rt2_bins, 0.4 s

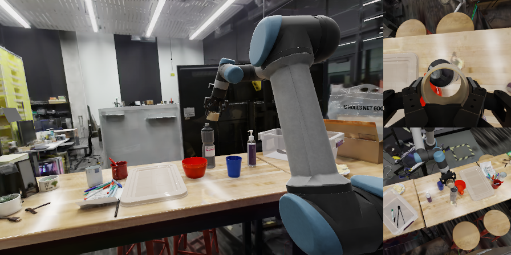R 704 -234 315, 38 2 -92, -46 -86 -21, 62. Camera -25 535 382, 76 -63 -13, -64 -76 -6

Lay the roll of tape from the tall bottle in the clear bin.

0 84 67 120 125 136 125 190
